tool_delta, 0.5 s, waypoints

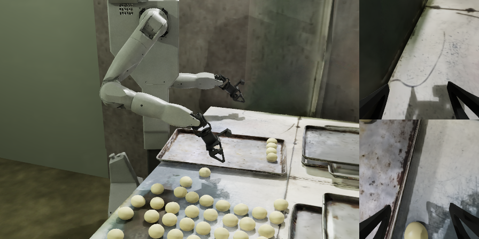R 201 774 1605, 56 83 0, -2 1 -100, 88. L 437 749 2478, 77 63 9, 0 14 -99, 89. Base. Camera 881, 0 34 94, 100 0 0

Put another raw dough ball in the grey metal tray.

R347586420480495528501 L500500500500500500499 B500500498
